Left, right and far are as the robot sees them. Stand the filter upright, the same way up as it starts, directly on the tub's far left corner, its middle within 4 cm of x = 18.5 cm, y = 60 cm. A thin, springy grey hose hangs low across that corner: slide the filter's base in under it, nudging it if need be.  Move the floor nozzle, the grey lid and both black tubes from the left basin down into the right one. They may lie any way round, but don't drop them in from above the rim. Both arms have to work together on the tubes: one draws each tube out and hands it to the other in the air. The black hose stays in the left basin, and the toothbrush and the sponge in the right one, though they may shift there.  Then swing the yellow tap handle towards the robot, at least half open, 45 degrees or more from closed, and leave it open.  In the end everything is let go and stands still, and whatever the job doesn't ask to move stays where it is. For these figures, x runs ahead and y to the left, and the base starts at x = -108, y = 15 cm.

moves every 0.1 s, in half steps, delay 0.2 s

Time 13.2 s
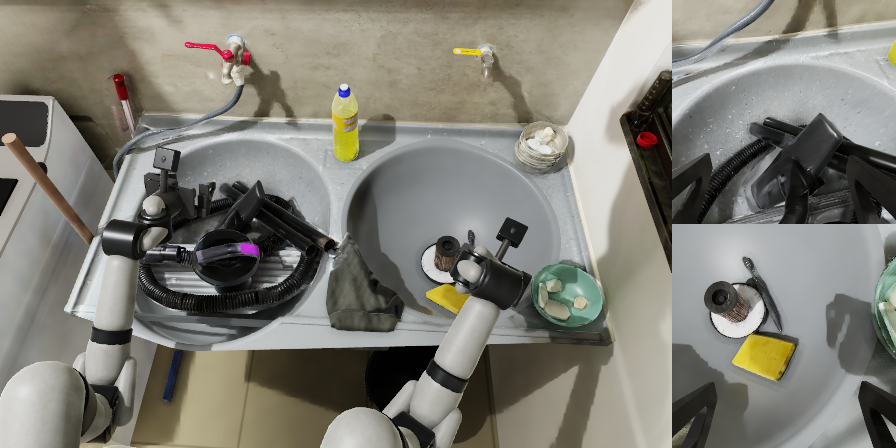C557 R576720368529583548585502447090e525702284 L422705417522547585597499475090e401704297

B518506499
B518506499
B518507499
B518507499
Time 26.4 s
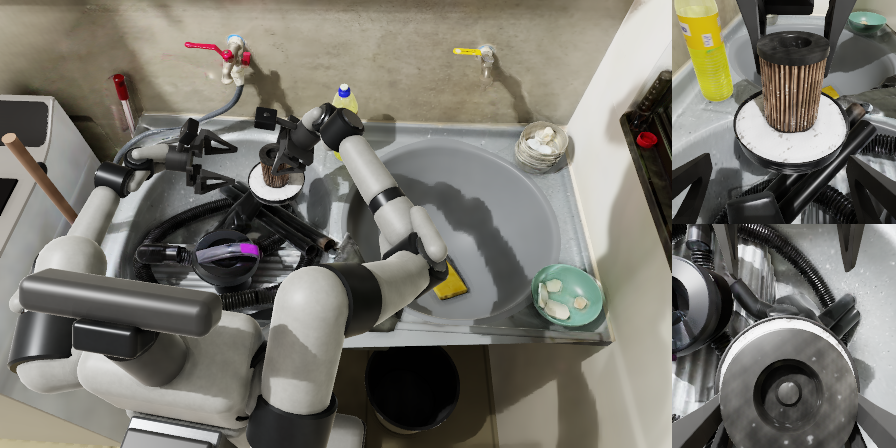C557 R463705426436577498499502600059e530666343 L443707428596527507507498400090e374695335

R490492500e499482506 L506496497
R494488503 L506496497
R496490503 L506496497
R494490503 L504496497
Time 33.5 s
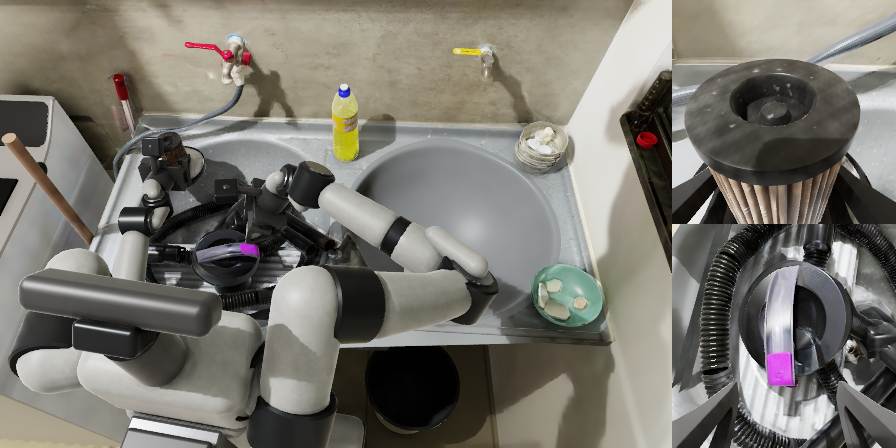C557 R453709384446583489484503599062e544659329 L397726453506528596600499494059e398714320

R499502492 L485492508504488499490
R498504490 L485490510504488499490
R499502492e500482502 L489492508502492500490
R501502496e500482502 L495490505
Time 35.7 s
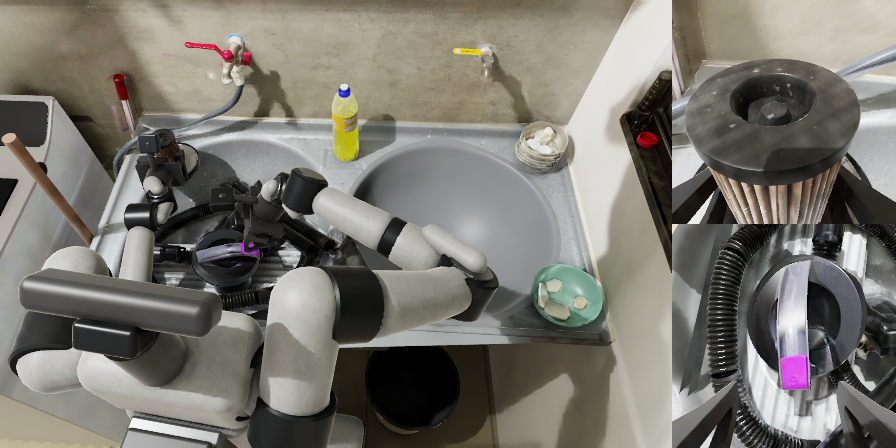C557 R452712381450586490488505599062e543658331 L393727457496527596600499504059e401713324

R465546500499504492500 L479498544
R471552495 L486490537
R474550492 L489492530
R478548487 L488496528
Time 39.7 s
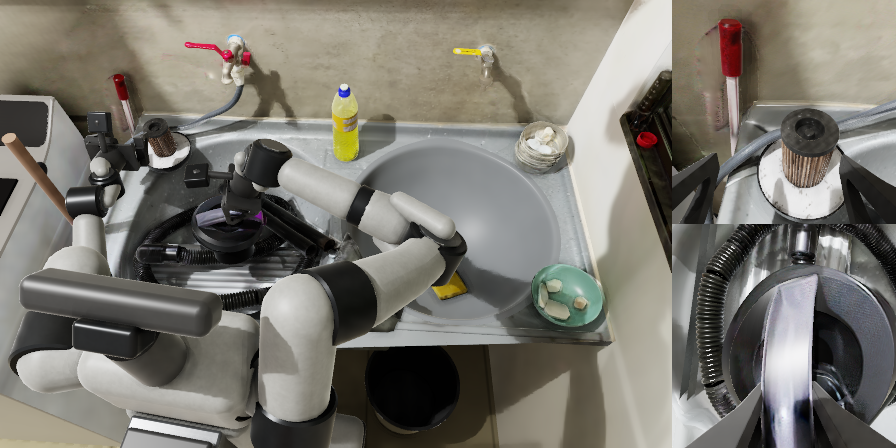C557 R445703388457590490491507599027e534653341 L377706451503528596600500497080e390711322

L502494500
L502496500
L500496500
L500496500
L500496500
L500496500
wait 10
R524490512502510500490
R548484523504520497490
R564482532503526495490
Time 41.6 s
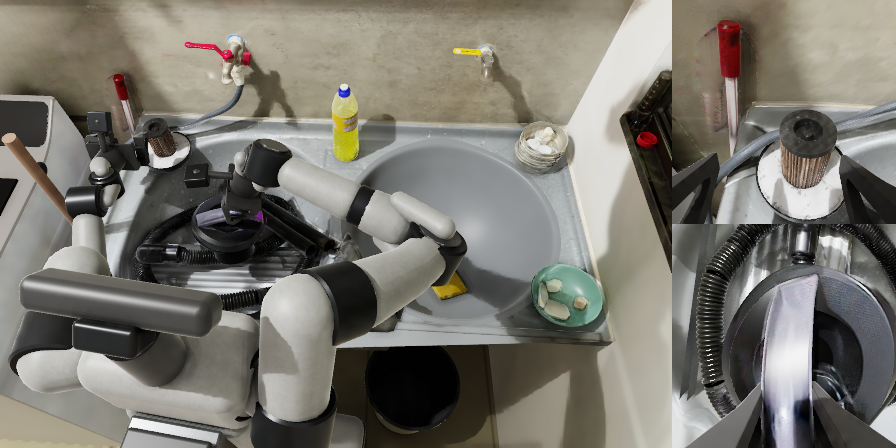C557 R446702389457590491493507600027e535653340 L377705451503528596600500497080e390711322

R561486529503526495490
R561486529503526495490
R561484529503526495490
R564488530503526495490
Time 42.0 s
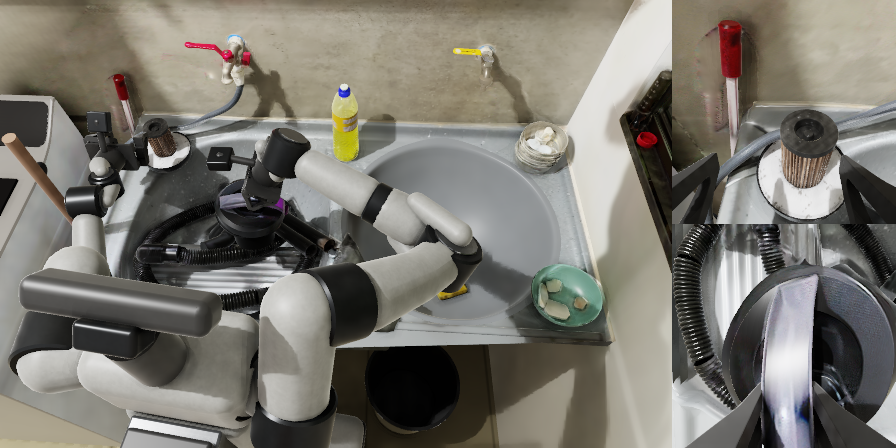C557 R459697396459591501511504599027e539651337 L377705451503528596600500497080e390711322

R564490530503526495490
R565494528503526495490
R565494528503528495490
R568500530503528495490
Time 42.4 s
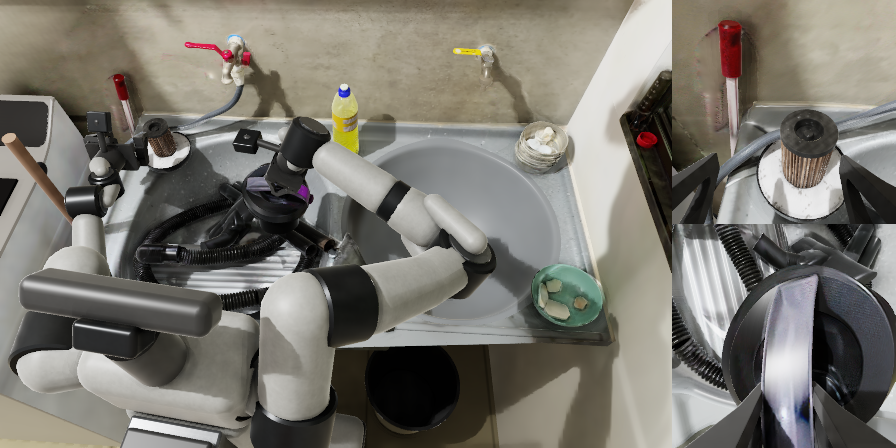C557 R472694402463592511529501596027e543649334 L377705451503528596600500497080e390711322

R568502530503528495490
R567506528503528495490
R569510527503530493490
R569514525503528493490e507498491
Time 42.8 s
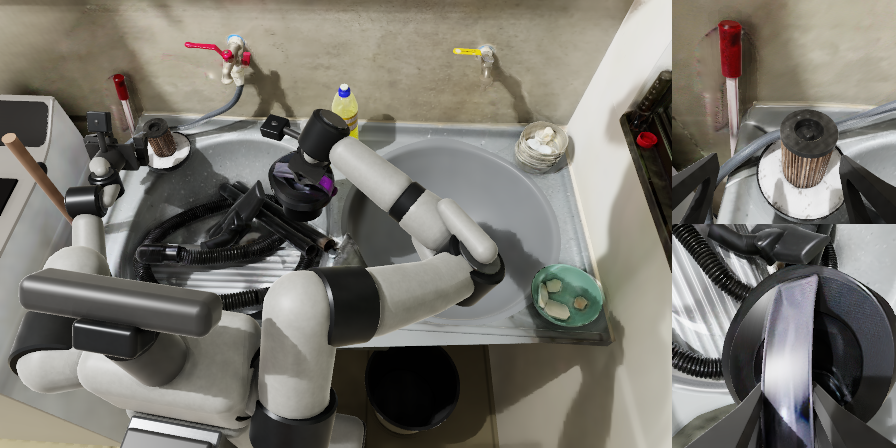C557 R485693408468593520547497588027e545650332 L377705451503528596600500497080e390711322

R569516527503528495490e507500493
R571516527503528495490
R569516527503528493490
R565526524501528494490
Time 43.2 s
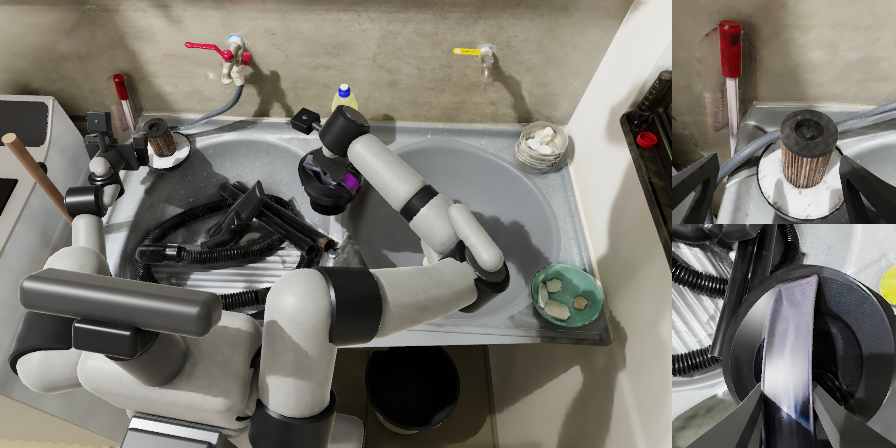C557 R498696414476593528563493577027e546652330 L377705451503528596600500497080e390711322

R567526526503528493490
R562530522503526495490
R562532522503526495490
R566534522503528493490
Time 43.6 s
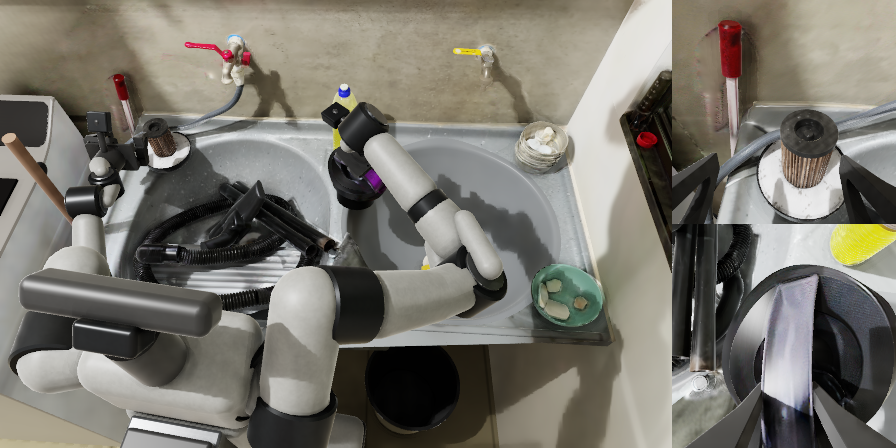C557 R511701419484593532576491564027e546656330 L377705451503528596600500497080e390711322

R564534522503526493490e494516503
R562532522505526493490e493512505
R561528525505526495490
R559526525505526495490
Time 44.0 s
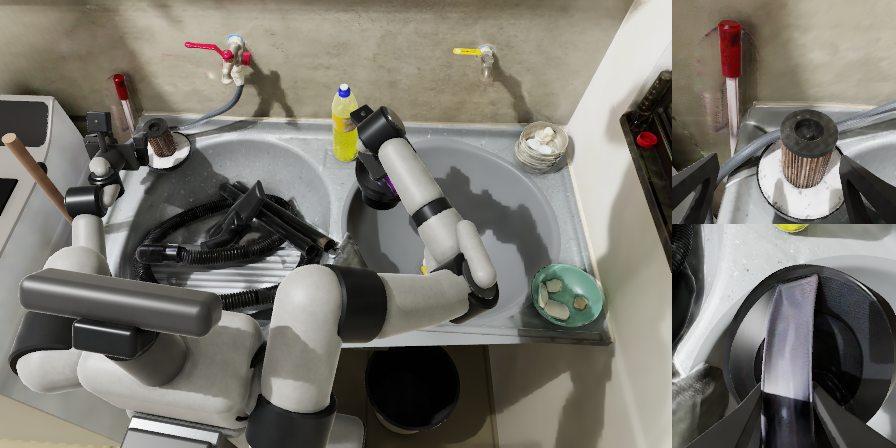C557 R526708423495593536587487547027e545662330 L377705451503528596600500497080e390711322

R552534520503524495490
R555540515503526493490
R558544511503528493490
R556548505503528491490
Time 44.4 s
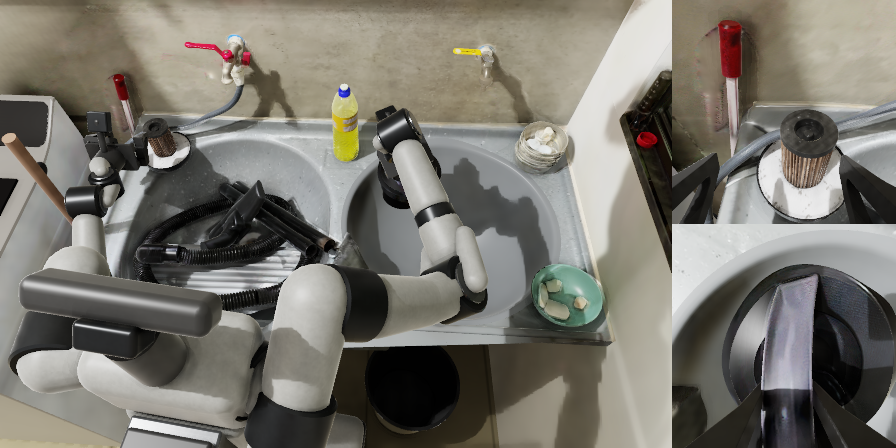C557 R537713428504592539594483530027e542667332 L377705451503528596600500497080e390711322

R551552502503528493490
R546556495503528493490e480536499
R543556493503528493490e479536497
R539558488503526495490
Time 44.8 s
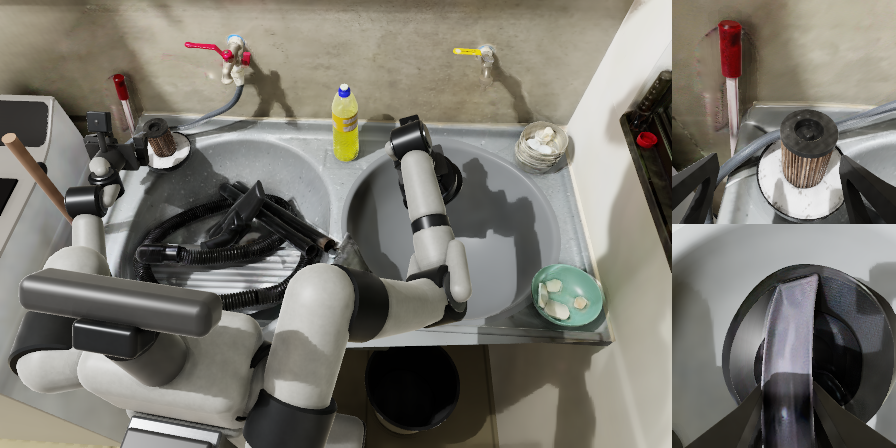C557 R549723429518590539597477509027e537676333 L377705451503528596600500497080e390711322

R536558486505526493490
R531562479503524493490
R529564477503524493490
R530564475503526493490
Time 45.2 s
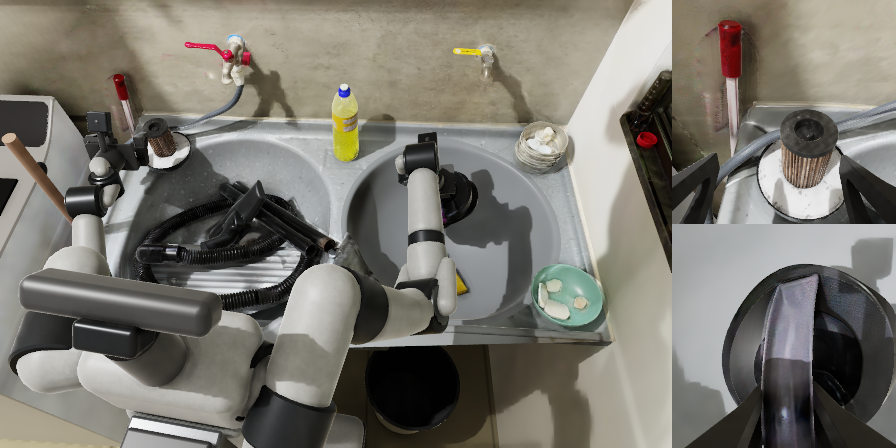C557 R557735426526589537597476490027e532684332 L377705451503528596600500497080e390711322

R530562475503526493490
R526562475501524494490
R525562478501522494490e446532505
R512534488501512494490e454526505
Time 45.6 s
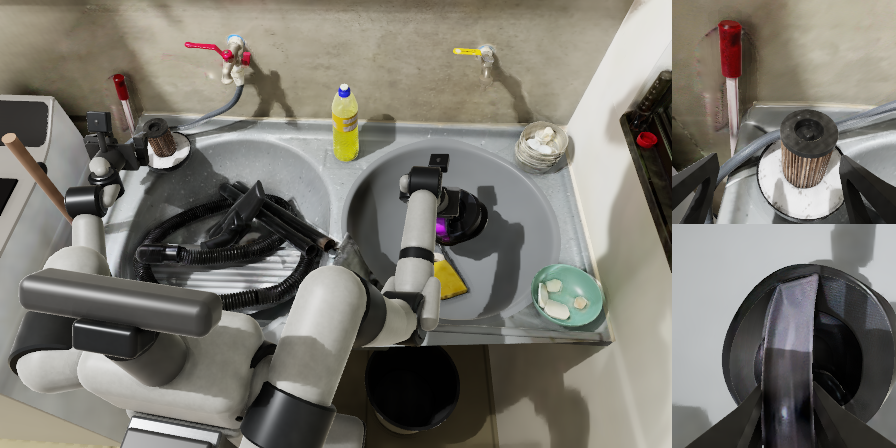C557 R564748421535588533592474472027e525692331 L377705451503528596600500497080e390711322

R493536497502504500490
R494536503504504499490
R506536497502506498490
R507524493
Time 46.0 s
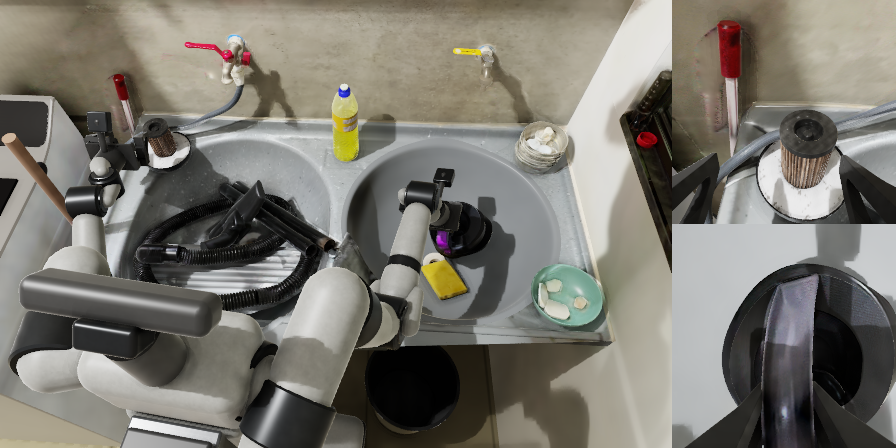C557 R565756420538586533590474464027e519696332 L377705451503528596600500497080e390711322

R506514499e475504510
R507508505501500494490e471502511
R493516507
R489518506
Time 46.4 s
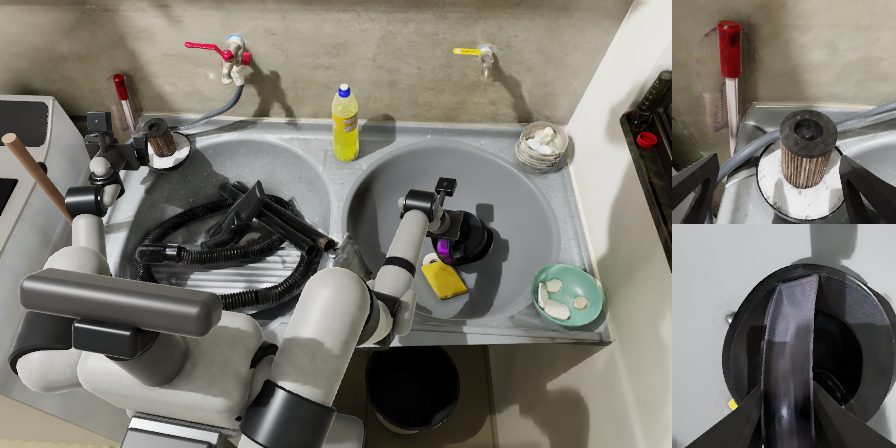C557 R569760417542586530588470462027e516696333 L377705451503528596600500497080e390711322

R497510505
R501508504
R504508501
R502512498e483500507
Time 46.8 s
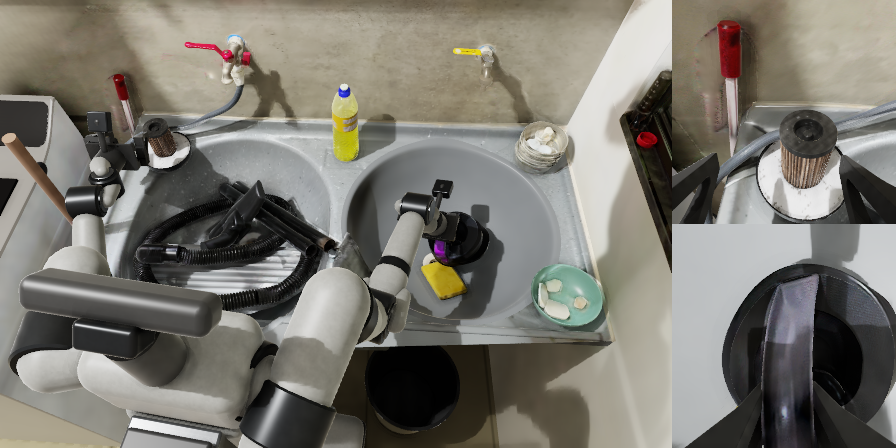C557 R567764419540586531589472463027e514696335 L377705451503528596600500497080e390711322

R499510496e483500505
R492508499
R492506499
R492506499
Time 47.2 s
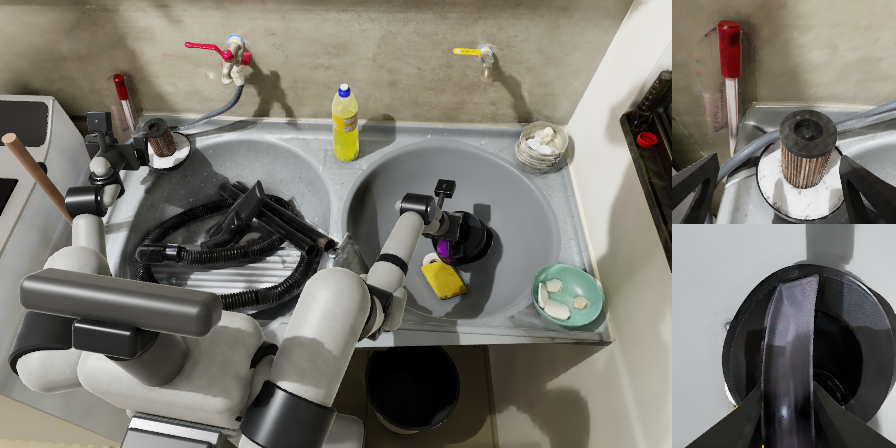C557 R568764419542585531588471462027e513695336 L377705451503528596600500497080e390711322

R492504499
R492506499
R494502501
R496502499
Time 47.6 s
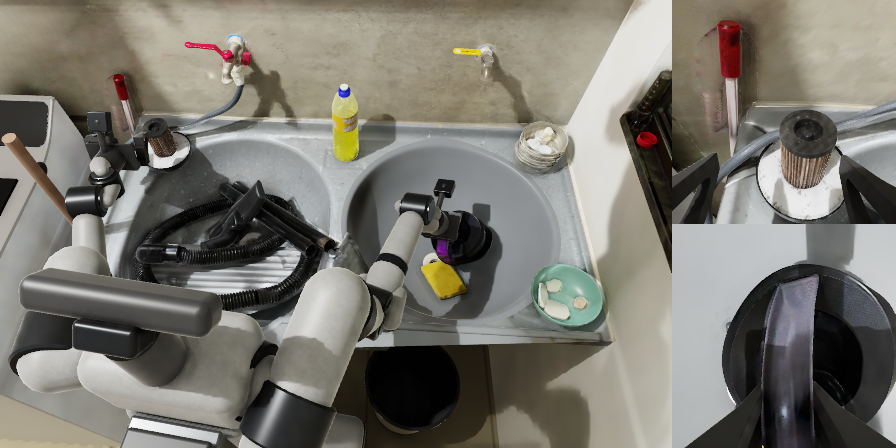C557 R568764419542585531588471462027e513695336 L377705451503528596600500497080e390711322

R497502496
R497502496
R500500498500500500529
R502496500500500500529
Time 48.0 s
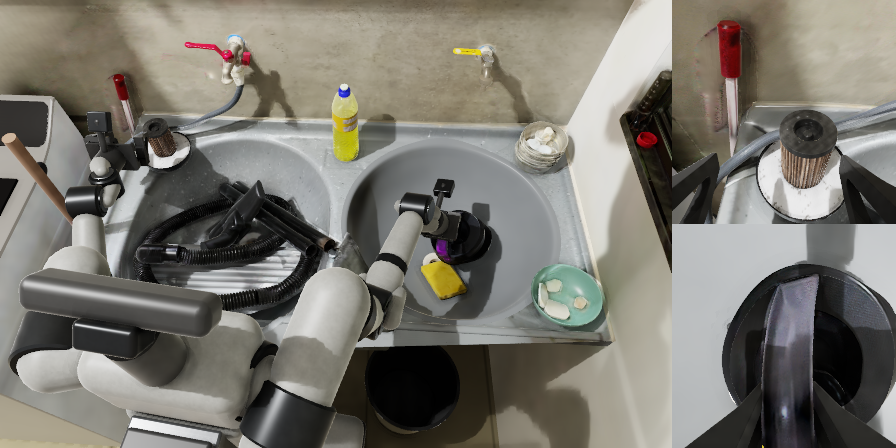C557 R568764419542585532588471462027e512696336 L377705451503528596600500497080e390711322

R491464491500500500522
R480430489
R462408500500486498500
R448406506498474498500
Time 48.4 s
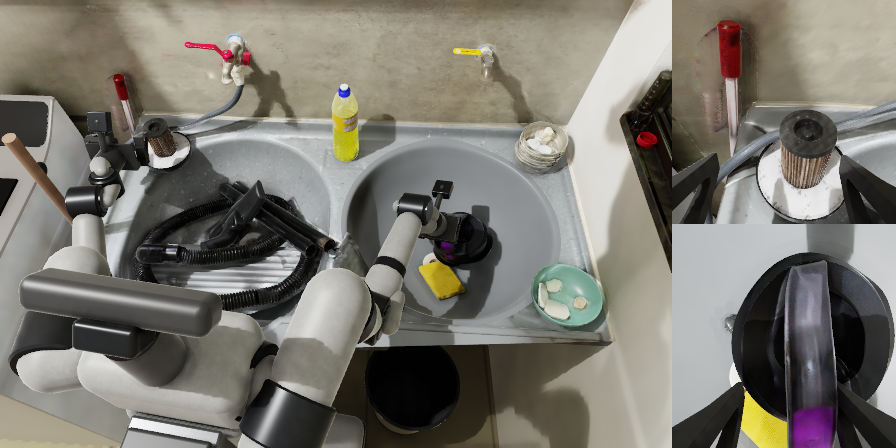C557 R565759417541586531588471462055e513698333 L377705451503528596600500497080e390711322

R449420521498468498500
R456444525496466499500
R458454529494466499500
R463448534496466499500
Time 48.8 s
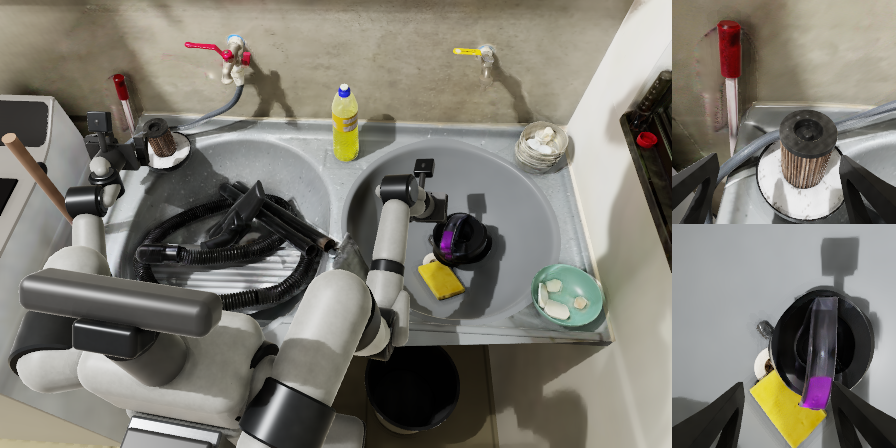C557 R552746421534587537594470484055e517699328 L377705451503528596600500497080e390711322

R462436541499464496500
R457438537497464496500
R454448530496464499500
R452450528496464499500
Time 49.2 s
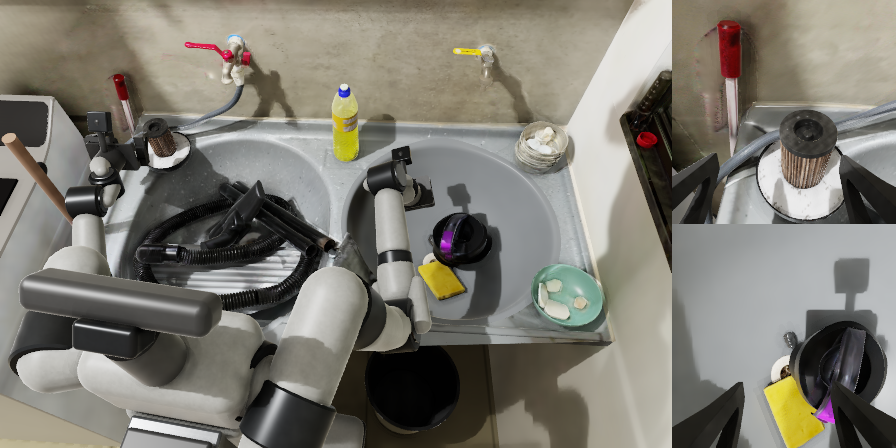C557 R542738427524588541595470510055e526692329 L377705451503528596600500497080e390711322

R451454522497464496500
R443454523498462498500
R442460516498462498500
R439460514498462498500
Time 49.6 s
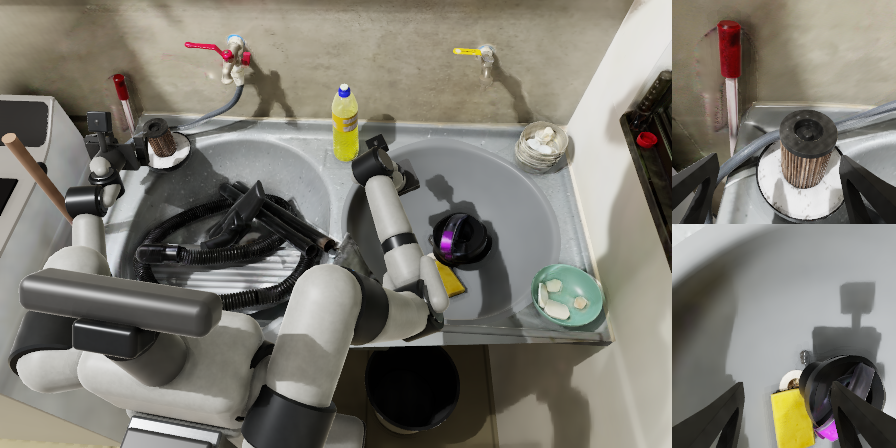C557 R530733430513590541589471535055e532682332 L377705451503528596600500497080e390711322

R436466506498462498500
R434468505498462500500
R435472500498464498500
R437476496498464498500
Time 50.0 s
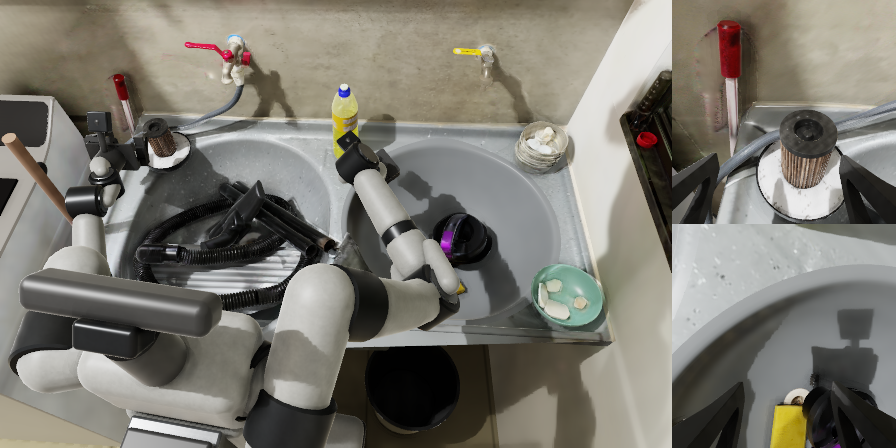C557 R516729431502591541576472559055e535674334 L377705451503528596600500497080e390711322

R433476497498464498500
R437476496498466498500
R435474496498464498500
R433476497498464498500
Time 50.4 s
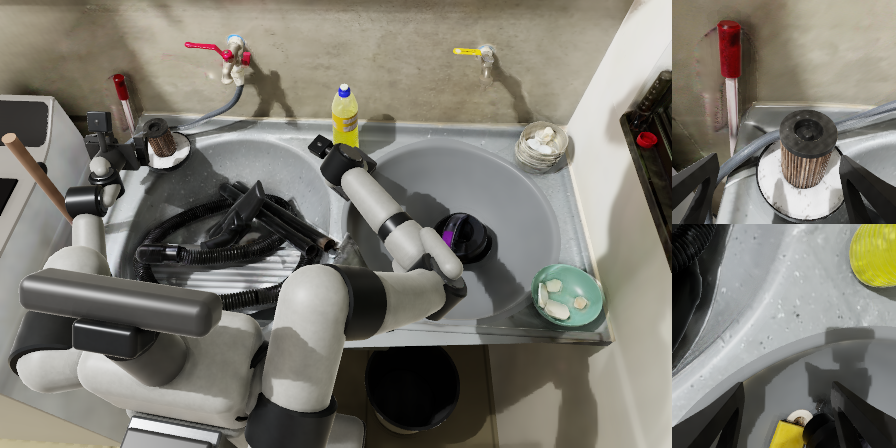C557 R501728429491593536559476577055e536668336 L377705451503528596600500497080e390711322

R435476498498464498500
R433476499498464498500
R433478497498464498500
R432480495498464498500
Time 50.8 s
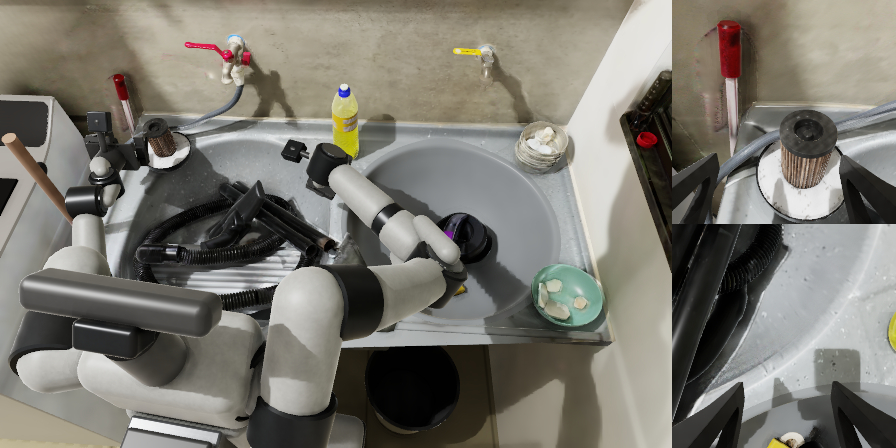C557 R488725427482594530537479590055e535663338 L377705451503528596600500497080e390711322

R432482495498464498500
R432484493498464498500
R432488491498462498500
R431494489497462496500
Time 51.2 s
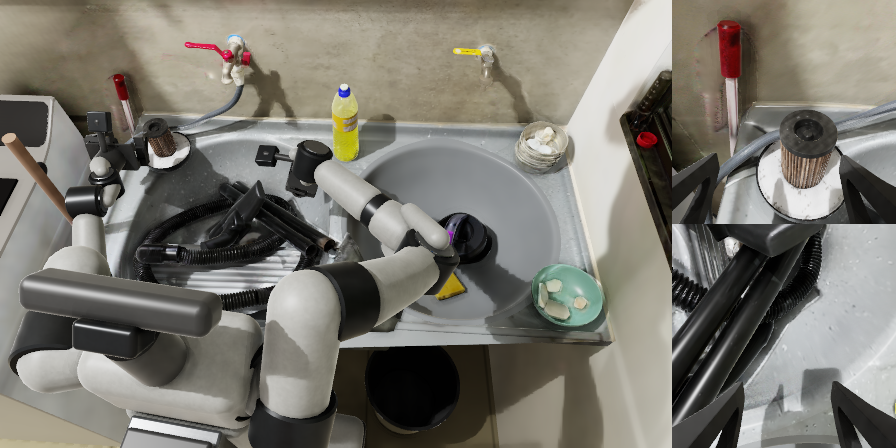C557 R473724425476595521513481597055e531660342 L377705451503528596600500497080e390711322

R433498487495462497500
R431498485496462499500
R434502482498462498500
R436508480498462498500
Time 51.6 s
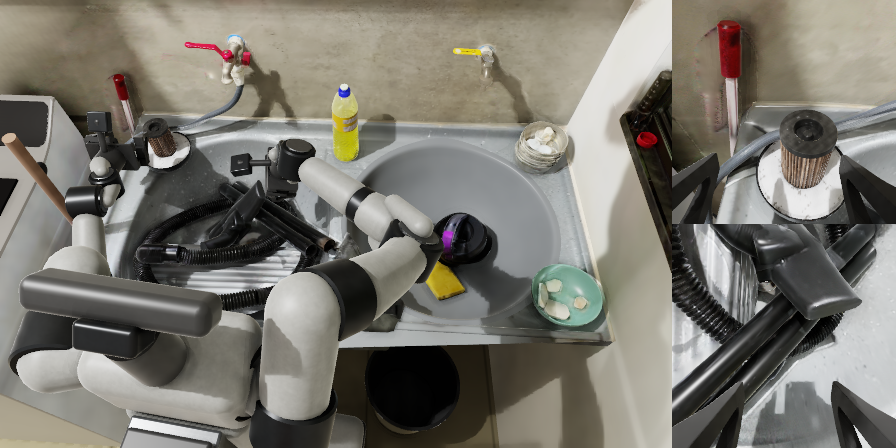C557 R459725422471595511487485598055e526659346 L377705451503528596600500497080e390711322

R438512478496462499500
R438514478496462499500
R439518473495462497500
R439520473495462497500
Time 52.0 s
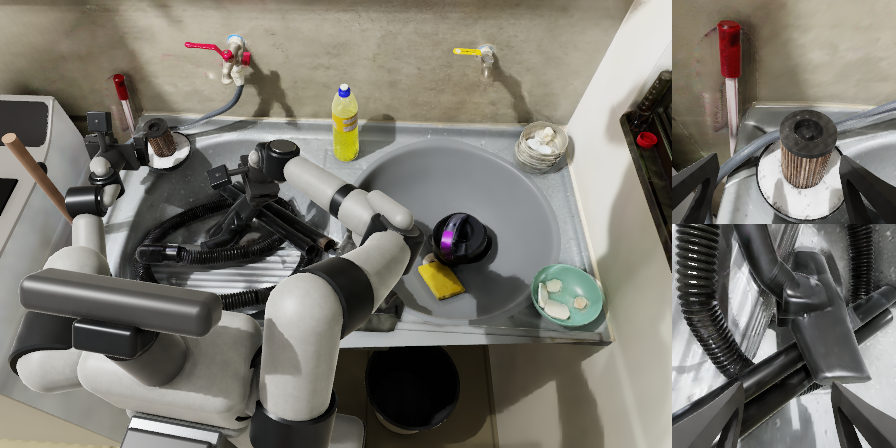C557 R447728418470595500461487591055e519660349 L377705451503528596600500497080e390711322

R463512484498478498500
R471514482498482500500
R473516482498478498500
R471520480498478498500
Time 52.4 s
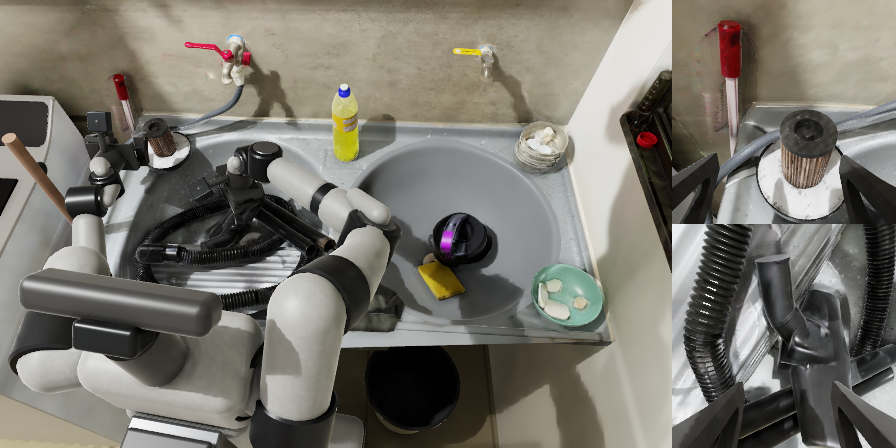C557 R437731414471595493444489582055e511662352 L377705451503528596600500497080e390711322

R476506488500486498500
R484506490500488498500
R489508492500488498500
R489508492498490498500
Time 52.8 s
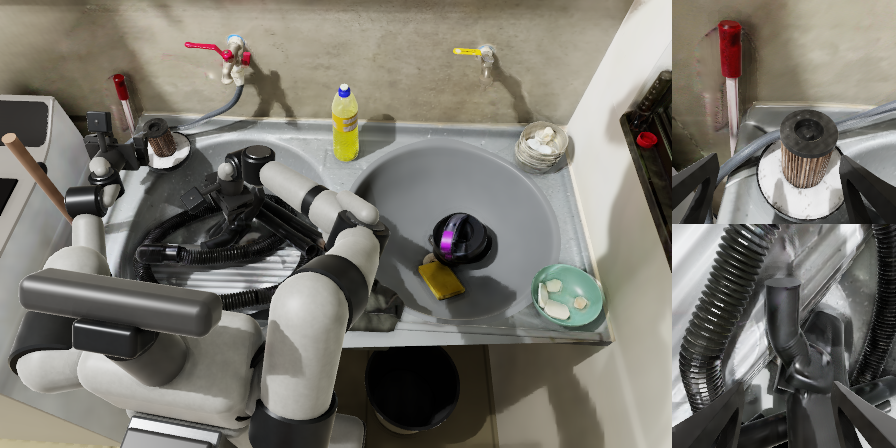C557 R432735411472595488435490576055e507664353 L377705451503528596600500497080e390711322

R487504492498490498500
R489502494500490498500
R489502496500492500500
R491502497500492500500
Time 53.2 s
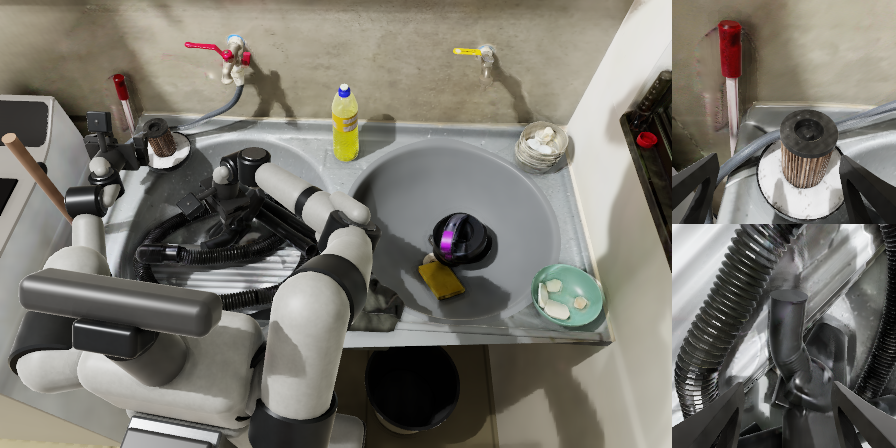C557 R429737409473595485430492571055e504665353 L377705451503528596600500497080e390711322

R493504495500492498500
R498496500
R500494502
R505494503
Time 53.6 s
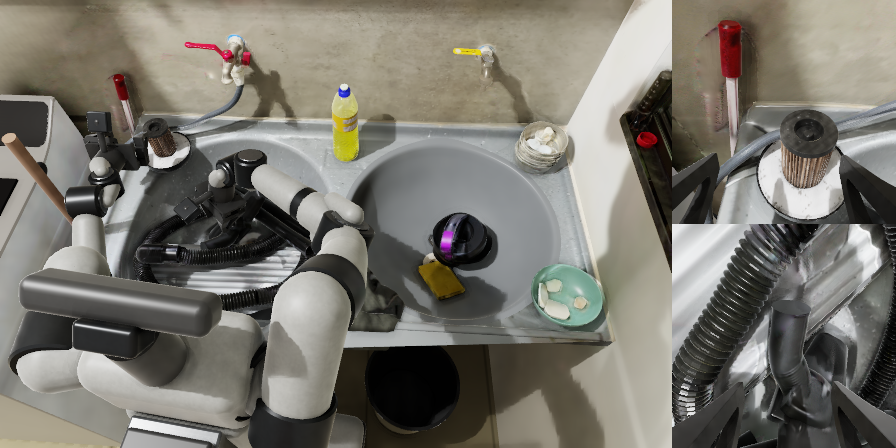C557 R427738408474595483427493568055e502665353 L377705451503528596600500497080e390711322

R505494505
R505494503
R505494503
R503494504
R503494504
R500494502
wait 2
R494520499
R485544496
R476558492
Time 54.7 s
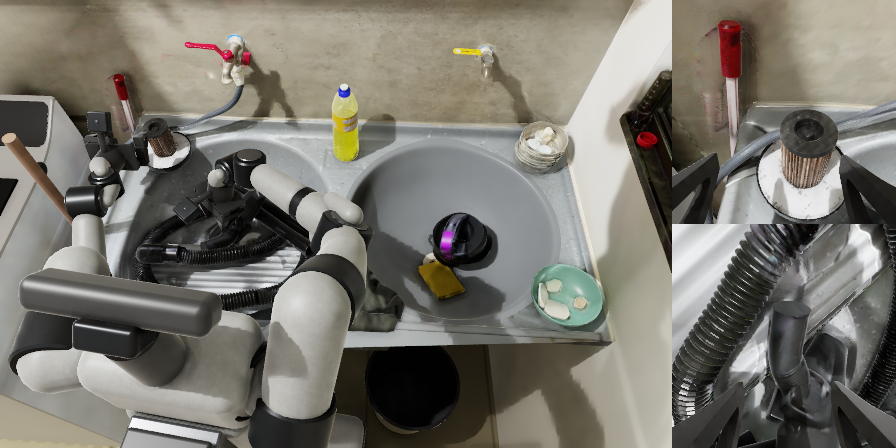C557 R428739409476596484427493568055e500666353 L377705451503528596600500497080e390711322

R472558488500502502500
R470554489
R472554488
R474552488
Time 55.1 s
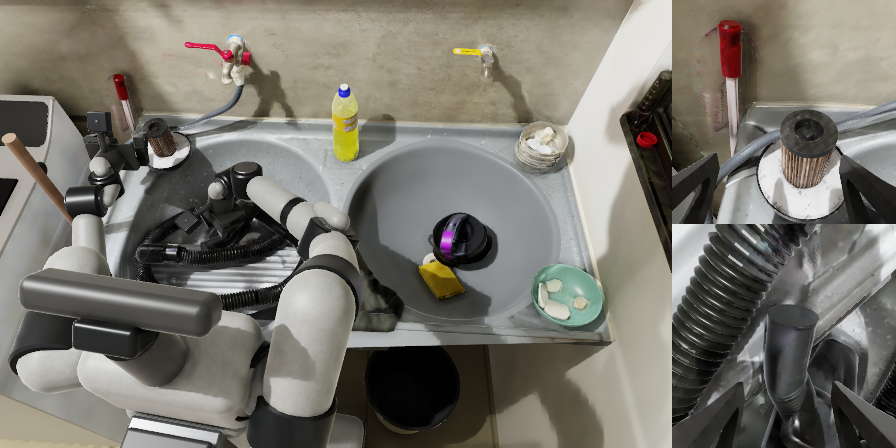C557 R425752408477596484427494568055e494670353 L377705451503528596600500497080e390711322

R476544492
R481520493501500504461
R485504494501500504461
R492498499501500504476
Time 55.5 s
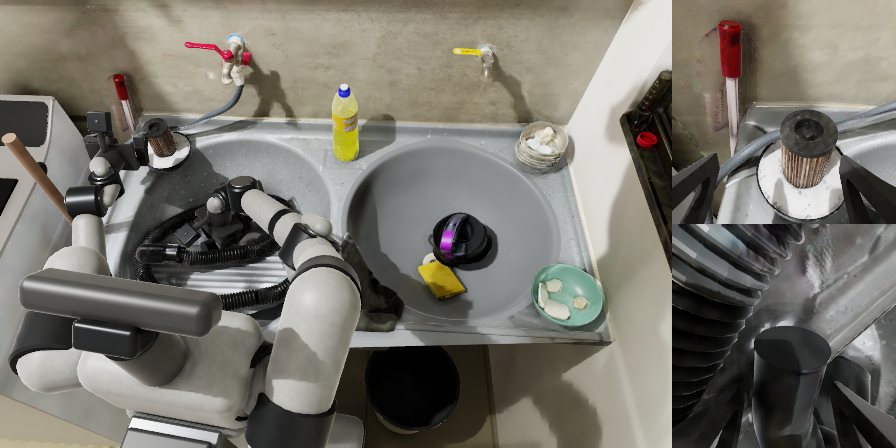C557 R422761406476596484428494569040e488673352 L377705451503528596600500497080e390711322

R494496501500500502482
R494496501500500502482
R494496501502500502482
R496468501
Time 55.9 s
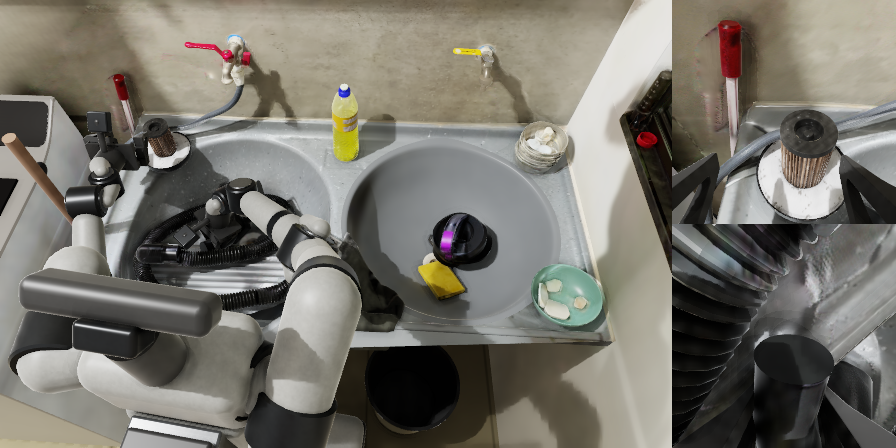C557 R422761406476596483427494568035e489673352 L377705451503528596600500497080e390711322

R500444500
R505412505
R512398510
R516392510
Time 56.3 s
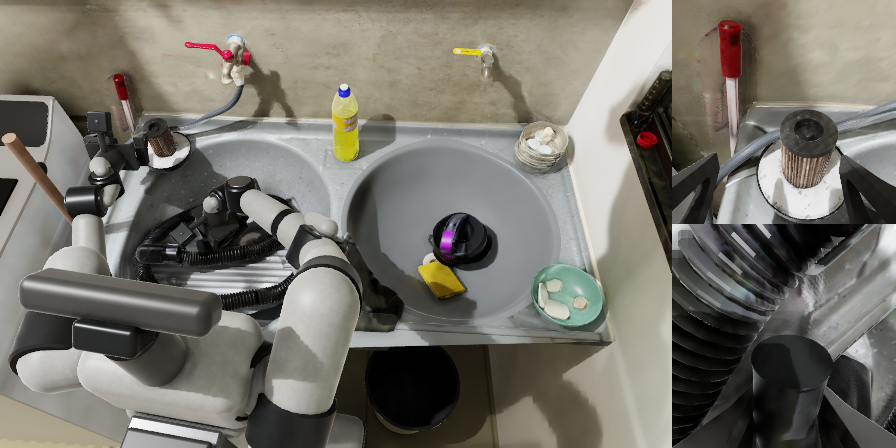C557 R421752405474595484428492569034e494671352 L377705451503528596600500497080e390711322

R521396507
R526398508
R528400510
R525406514
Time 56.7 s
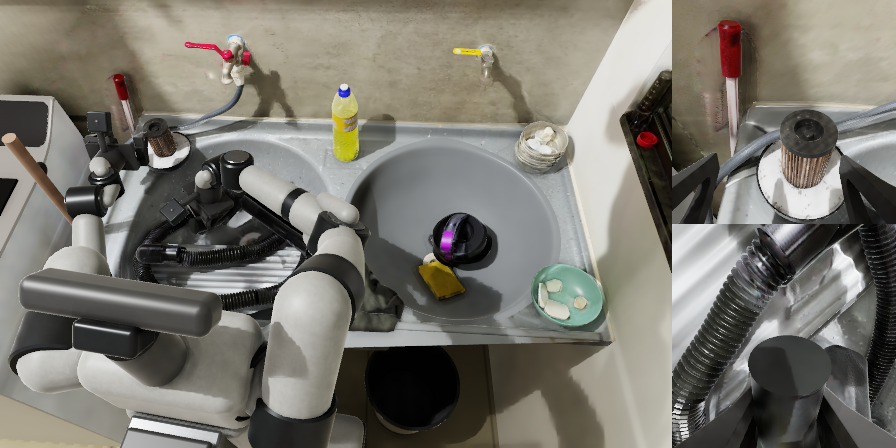C557 R423732406475595484427492567033e502664354 L377705451503528596600500497080e390711322

R520414511
R511452504
R505480503e500478502
R502496500e498484502
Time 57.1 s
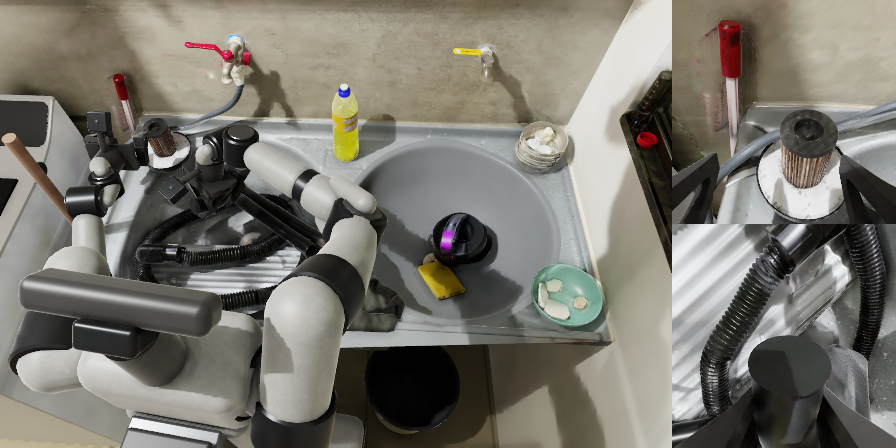C557 R427717408475596485427492568033e507657354 L377705451503528596600500497080e390711322

R500494500
R500494500
R500496500
R500496500
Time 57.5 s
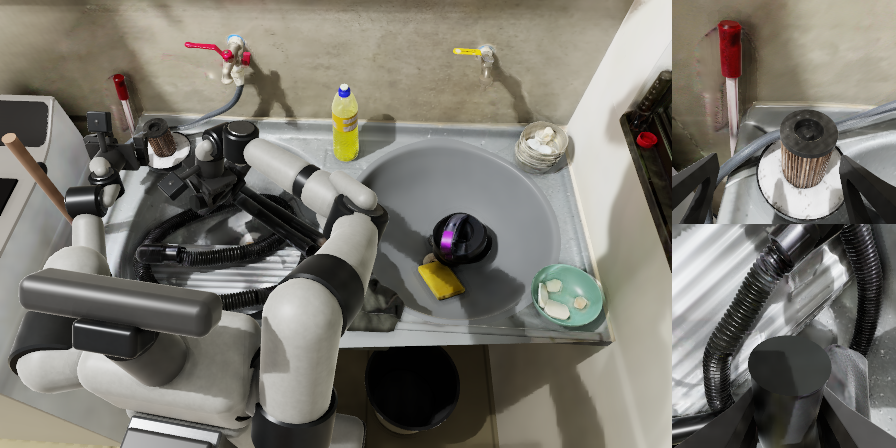C557 R427717408475596484427492568033e507656354 L377705451503528596600500497080e390711322

hold
hold
hold
hold
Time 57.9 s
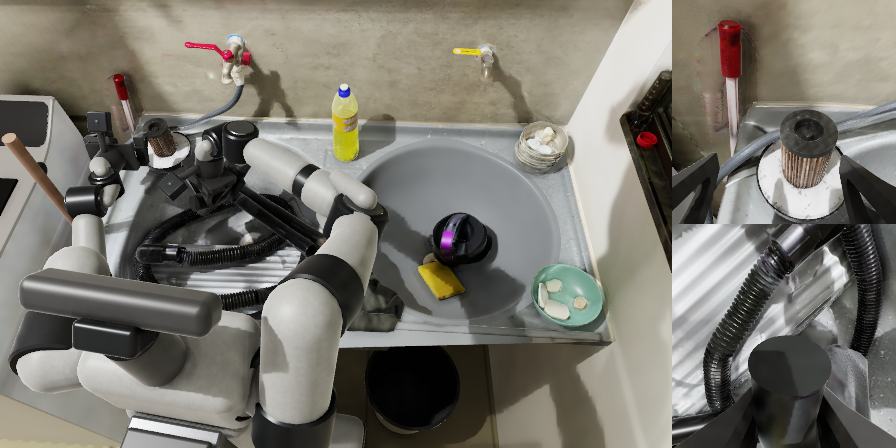C557 R427716408475596484427492568033e509655354 L377705451503528596600500497080e390711322

R524480500496510503490
R548462498493520505490
R545468503496516503490
R546464509496516503490
R549456502493520505490e544464485
R557444501495522507490e551456480
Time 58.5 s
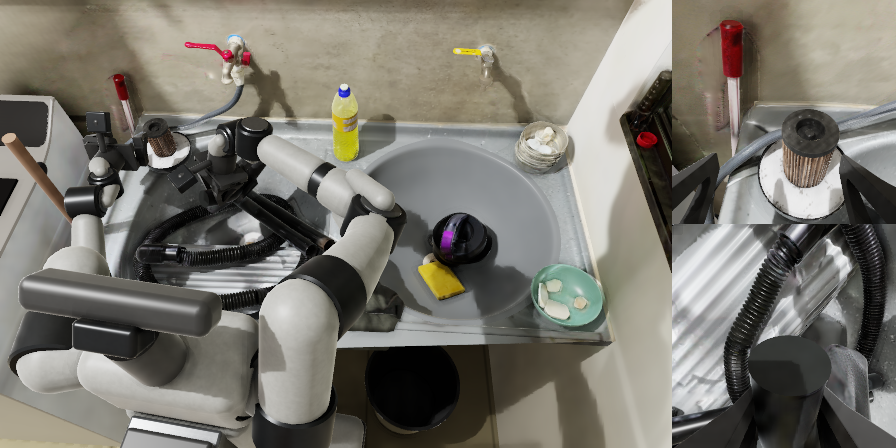C557 R435712407471594483436495577033e516652352 L377705451503528596600500497080e390711322

R544462509500516502490
R545468503496516503490
R546458499493518505490
R557444503495522507490
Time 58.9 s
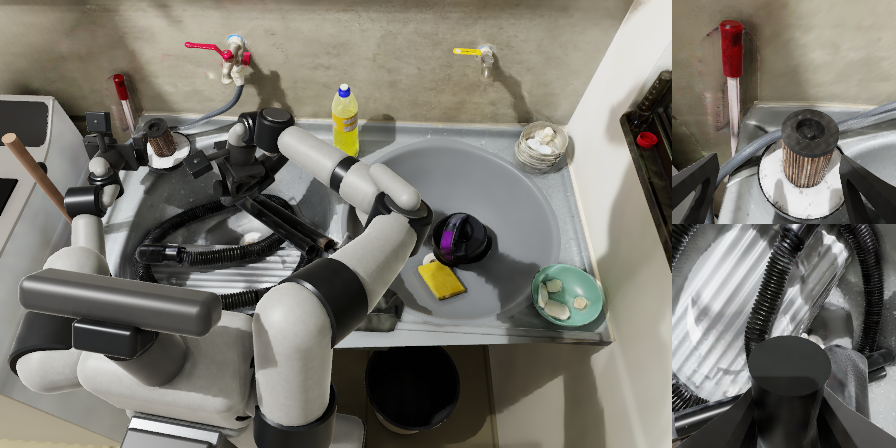C557 R444705406466592482447496585033e524646348 L377705451503528596600500497080e390711322

R546462509498516502490
R543466503496516503490
R544456499493520505490
R555442503495522507490
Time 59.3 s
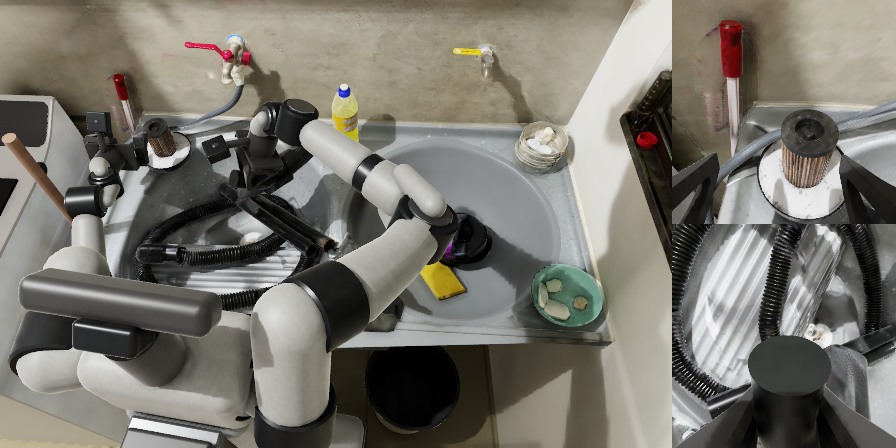C557 R453698406461591483458499591033e531643344 L377705451503528596600500497080e390711322

R568448509497524505490e537460466
R567456501495524505490e535462464
R567460501495524505490
R565464504493524505490
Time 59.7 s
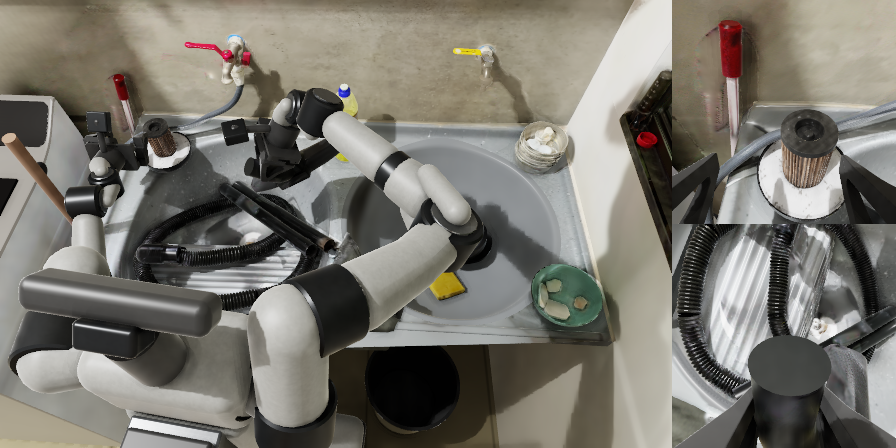C557 R465689406455588486474502597033e538638338 L377705451503528596600500497080e390711322

R568470509493526505490
R568476507493526505490
R570486507493526507490
R572494507493526507490
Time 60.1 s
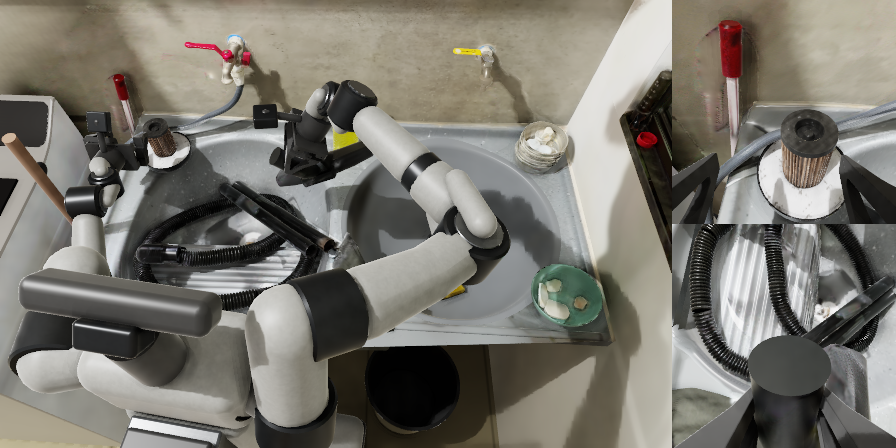C557 R476684407450586489489507599033e543634332 L377705451503528596600500497080e390711322

R572504509493526505490 L514506496499512508468
R570512509493526505490 L525516492499522516468
R569516511493526507490 L533524489499528520482
R569522511493526507490 L536530486500528522500
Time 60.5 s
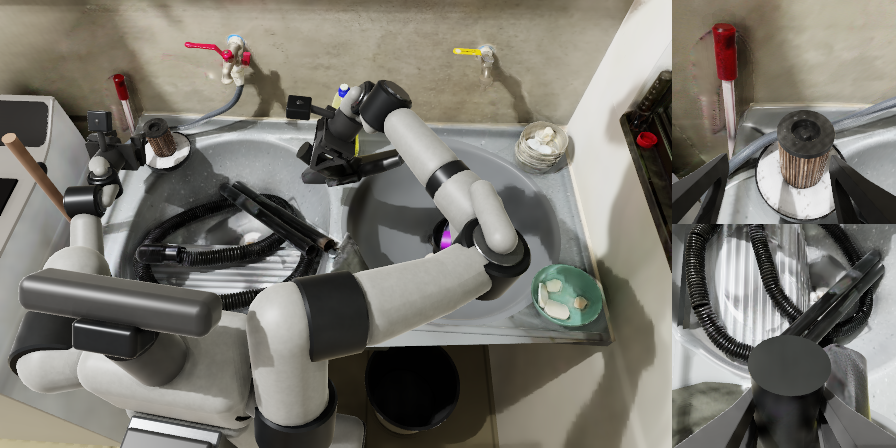C557 R491684408444583495508512599033e547633326 L379705451509528596599505490048e387710321

R567526512493524505490 L532526487500528522500
R564528510493522505490 L534526486500528522500
R563528512493522507490 L534526486500528522500
R563528512493522507490 L534532484498528523500
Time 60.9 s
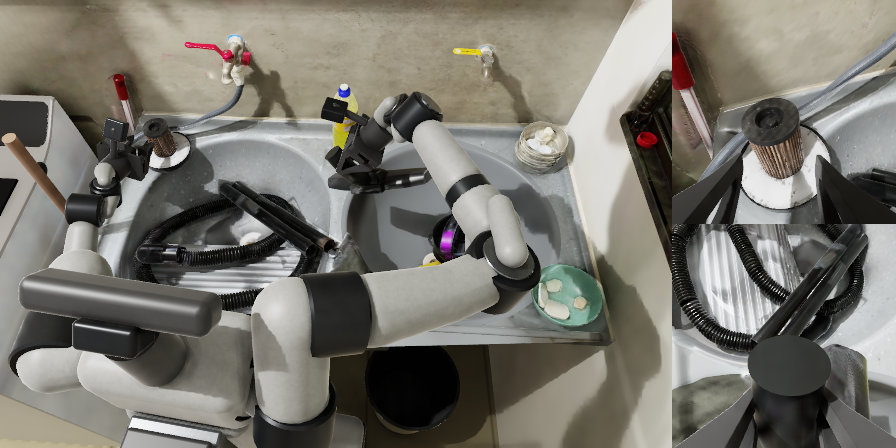C557 R504690410441581500524518595033e550636323 L386709449523529593593520470048e379707317

R560532511493524505490 L532530485498528523500
R556534509493524505490 L532528487500528522500
R552540506493524507490 L532528487500528522500
R551546504493526507490 L534530484498528523500
